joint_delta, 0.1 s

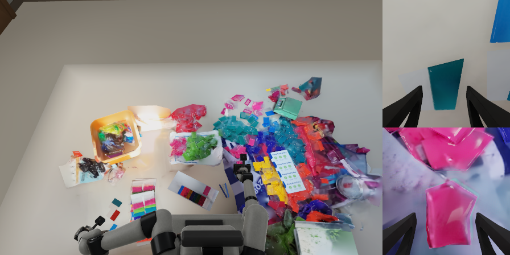R joints -5 11 -1 -67 11 29 -3, 541 -271 13, 64 -2 -77, -3 -100 -1, 65. L joints 16 84 -27 -63 31 -1 -36, 99 634 16, 0 0 -100, -50 -87 0, 48. Camera -89 49 1465, 55 1 -83, 0 -100 -2

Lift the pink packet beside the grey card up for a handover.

R498501500503497498501491 L500501497495502497504502
